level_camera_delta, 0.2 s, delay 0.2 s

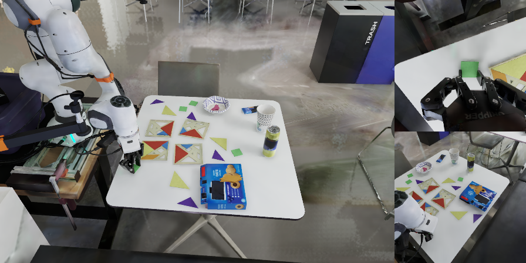R -267 908 823, 0 100 0, 43 0 90, 41. Camera 920, 0 65 76, 100 0 0

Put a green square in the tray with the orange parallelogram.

R498500502500501500498
